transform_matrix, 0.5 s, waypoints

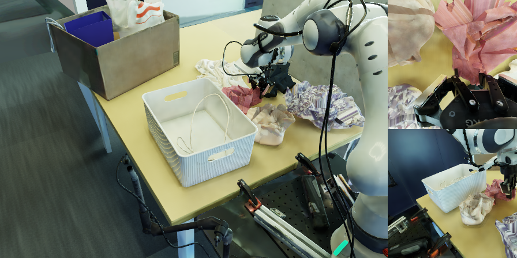R 707 -179 79, 8 -5 -100, 99 15 7, 43. Camera -217 604 878, 68 -35 -65, -46 -89 0
matrix: -0.145 0.986 0.080 0.707 0.987 0.149 -0.051 -0.179 -0.062 0.072 -0.995 0.079; gripper: 0.043

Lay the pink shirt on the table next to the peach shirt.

matrix: -0.137 0.986 0.095 0.700 0.990 0.141 -0.031 -0.182 -0.044 0.089 -0.995 0.067; gripper: 0.079
